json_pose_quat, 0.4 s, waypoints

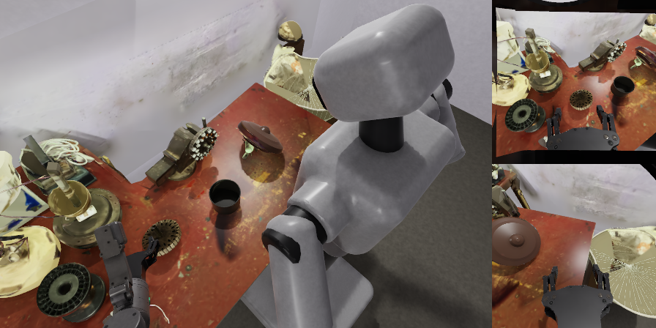R 363 -432 213, 75 31 -58, 39 -92 2, 72. L 262 430 328, 76 -30 -57, -37 -93 -1, 72. Camera -69 397 975, 40 -39 -83, -71 -71 -1
{"right": {"position": [0.363, -0.432, 0.213], "rotation": [0.083, -0.871, -0.183, -0.449], "gripper": 0.072}, "left": {"position": [0.262, 0.430, 0.328], "rotation": [0.082, 0.870, -0.172, 0.454], "gripper": 0.072}}

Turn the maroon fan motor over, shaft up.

{"left": {"position": [0.279, 0.416, 0.321], "rotation": [0.101, 0.860, -0.170, 0.471]}}
